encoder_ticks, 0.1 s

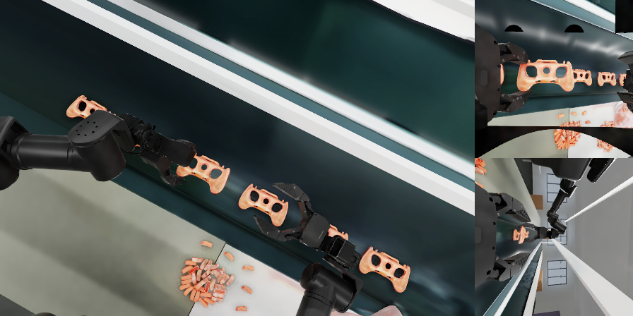R joints -41 -33 47 -46 -67 -21 95, 501 -126 185, -6 98 17, 100 7 -3, 86. L joints -57 43 -61 -110 9 65 -64, 456 95 75, 6 -37 -93, -99 -15 -1, 69. Camera 445 -85 1050, 12 8 -99, 58 -81 0
1578,1668,2586,1523,1285,1809,3124,86,1394,2543,1352,793,2151,2790,1324,69

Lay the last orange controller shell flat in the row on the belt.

1575,1668,2584,1529,1284,1809,3127,86,1303,2488,1229,823,2076,2874,1262,36
